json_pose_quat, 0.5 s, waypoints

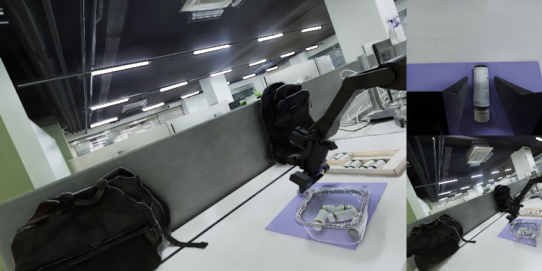R 581 -53 28, 54 16 -82, 12 -99 -12, 40. Camera 57 573 397, 86 -50 -6, -48 -79 -37
{"arm": {"position": [0.581, -0.053, 0.028], "rotation": [0.074, -0.954, -0.038, -0.287], "gripper": 0.040}}

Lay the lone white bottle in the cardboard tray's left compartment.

{"arm": {"position": [0.582, -0.052, 0.022], "rotation": [0.074, -0.954, -0.039, -0.287], "gripper": 0.000}}
